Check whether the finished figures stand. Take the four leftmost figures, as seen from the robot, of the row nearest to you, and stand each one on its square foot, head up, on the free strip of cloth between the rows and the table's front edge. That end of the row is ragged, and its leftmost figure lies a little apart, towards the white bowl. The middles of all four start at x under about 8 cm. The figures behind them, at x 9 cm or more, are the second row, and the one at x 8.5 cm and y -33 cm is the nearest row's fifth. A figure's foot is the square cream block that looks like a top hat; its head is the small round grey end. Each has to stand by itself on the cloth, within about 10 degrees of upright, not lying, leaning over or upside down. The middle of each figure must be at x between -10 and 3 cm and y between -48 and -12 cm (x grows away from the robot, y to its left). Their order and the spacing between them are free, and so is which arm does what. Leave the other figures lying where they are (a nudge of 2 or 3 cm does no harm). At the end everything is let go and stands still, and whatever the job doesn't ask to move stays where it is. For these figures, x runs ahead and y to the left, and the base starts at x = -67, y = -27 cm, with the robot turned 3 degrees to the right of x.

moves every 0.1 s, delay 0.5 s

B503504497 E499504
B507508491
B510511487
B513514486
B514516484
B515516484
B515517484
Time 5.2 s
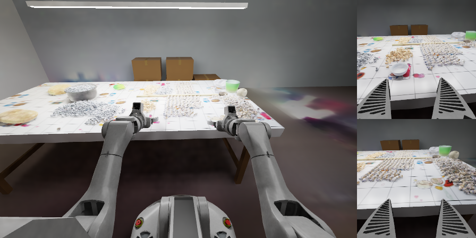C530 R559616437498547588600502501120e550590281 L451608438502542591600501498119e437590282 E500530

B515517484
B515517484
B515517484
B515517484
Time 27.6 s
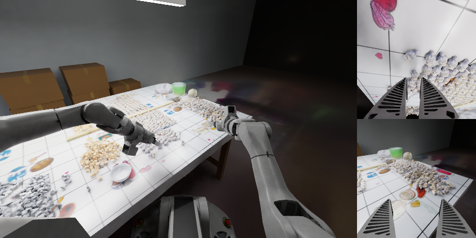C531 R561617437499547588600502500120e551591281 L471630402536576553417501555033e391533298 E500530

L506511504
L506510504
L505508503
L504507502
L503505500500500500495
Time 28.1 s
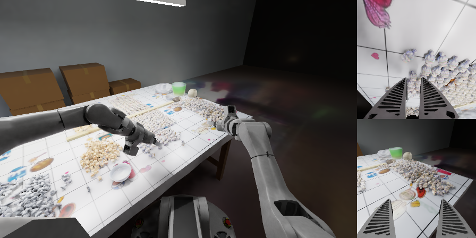C531 R561617437499547588600502500120e551591281 L472632403536576554417500555033e392534299 E500530

L502503499500500500495
L501501499500500500494
L501501499500500500494
L501501499500500500494
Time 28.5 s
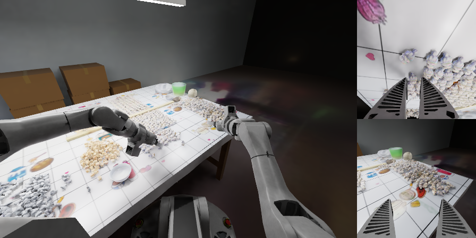C531 R561617437499547588600502500120e551591281 L473635405536576554417500555033e394535301 E500530

L501501499500500500494
L501501499500500500494
L500500499500500500494
L500500499500500500495
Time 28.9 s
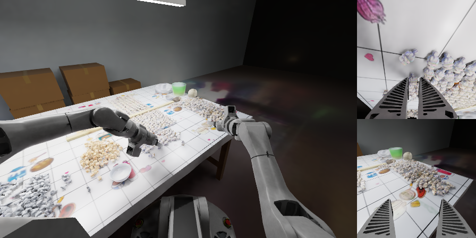C531 R561617437499547588600502500120e551591281 L473636405536576554417500555024e395536301 E500530

L500500500500500500495
L499500500500500500507
hold
hold
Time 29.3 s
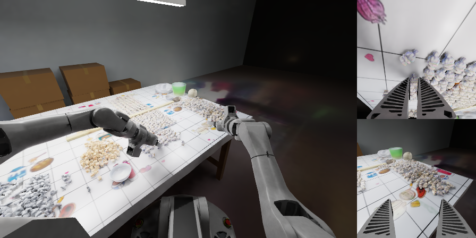C531 R561617437499547588600502500120e551591281 L474636405536576554417500555019e395536301 E500530

hold
L499499500
L500498500
L500495500
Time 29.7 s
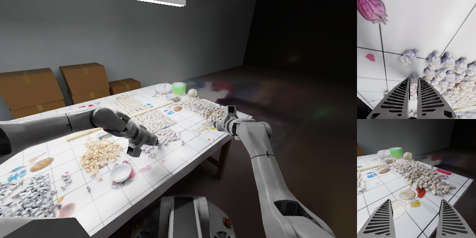C531 R561617437499547588600502500120e551591281 L474636405536576554417500556019e394536301 E500530

L501492500
L502487501498494495500
L504484501496489491500
L507485500494479483500
L510485499491471477500
L511491496488465471500
L514494496486461466500
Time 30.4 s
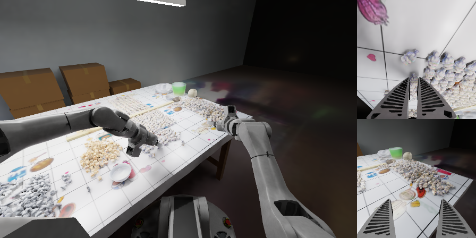C531 R561617437499547588600502500120e551591281 L474634405536576554416502554019e394536301 E500530

L515500494485460463500
L517503493484461462500
L519506491483463461500
L521507492483464460500
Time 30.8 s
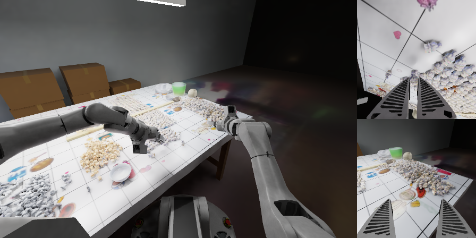C531 R561617437499547588600502500120e551591281 L478627405538572558408530523019e392539297 E500530

L522510492483465459500
L523512491483466458500
L522515490482467457500
L521519489482468457500
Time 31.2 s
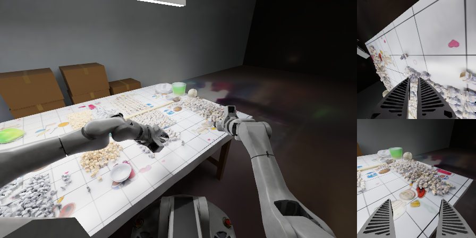C531 R561617437499547588600502500120e551591281 L484623405540564566439572467019e391550290 E500530

L518521489482470456500
L517522489481472454500
L512521491483476459500e552546455
L511518492486480465500e550535461
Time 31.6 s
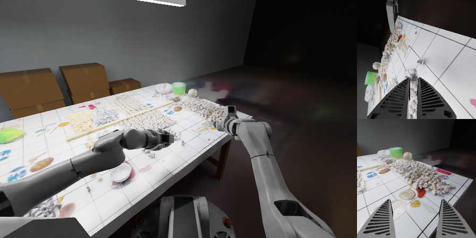C531 R561617437499547588600502500120e551591281 L491624405540555573511576436019e398568283 E500530

L510512493490487476500
L509506495494493484500
L504502499498497492500
L503501500499499497500
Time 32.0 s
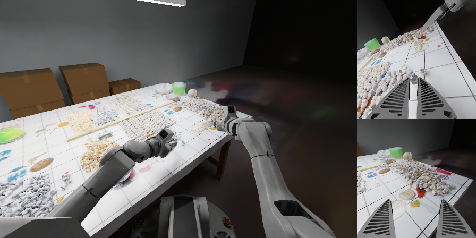C531 R561617437499547588600502500120e551591281 L495628404540548578574534441019e413588269 E500530

L502499500
hold
L501498501
L501498501
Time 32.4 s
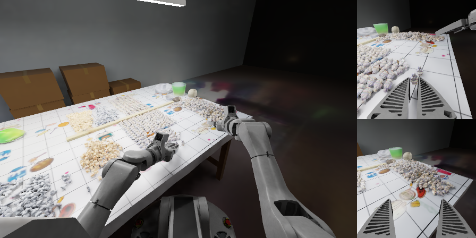C531 R561617437499547588600502500120e551591281 L497632402541545579588503453019e425597259 E500530

L501498501
L500498501
hold
hold
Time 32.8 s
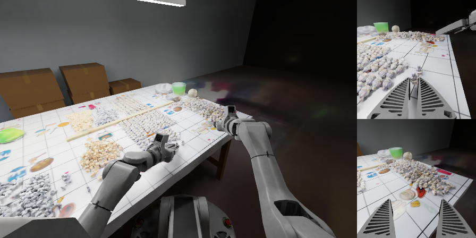C531 R561617437499547588600502500120e551591281 L497633402541545579588501453019e426597258 E500530

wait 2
L500504500
L500509500
L500510500
L500508499
L501506499500500500521
L501504498500500500521
L501503498500500500514
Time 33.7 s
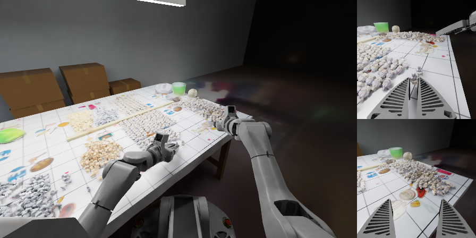C531 R561617437499547588600502500120e551591281 L497633402542545579588501453019e426597258 E500530

L501502498
L501501499
L501502499
L501501499
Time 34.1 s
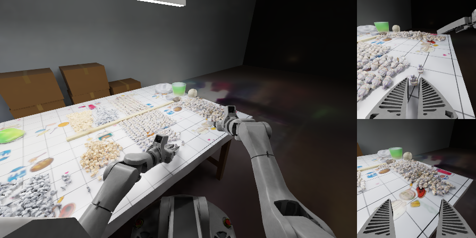C531 R561617437499547588600502500120e551591281 L497635402541545579588500453032e426597258 E500530

hold
hold
hold
hold
L500499500
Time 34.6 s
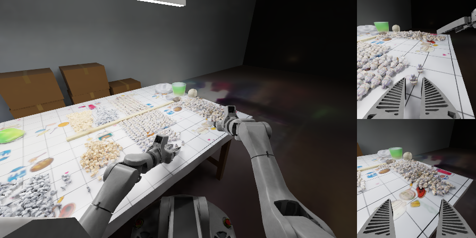C531 R561617437499547588600502500120e551591281 L497635402542545579588500453040e426597258 E500530

L500498499
L499496498
L498495496
L496491495502503507500
L494489495504507513500
L494486495508515524500
L491482497512520532500
L485480501516526540495
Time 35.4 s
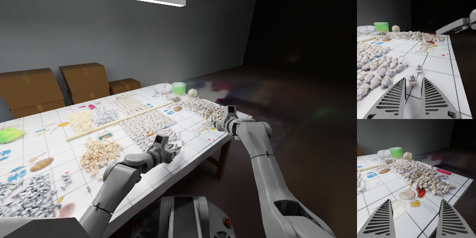C531 R561617437499547588600502500120e551591281 L497634401542545579588500453040e425597258 E500530

L481480504518530544495
L476479509519532545495
L474479512520533545500
L472481515520534543500
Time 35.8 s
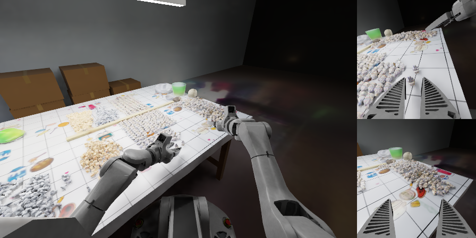C531 R561617437499547588600502500120e551591281 L497630398543548577577524442040e416591263 E500530

L472485517519535542500
L473490517519537541500
L475492516519538539500
L477497515518539538500
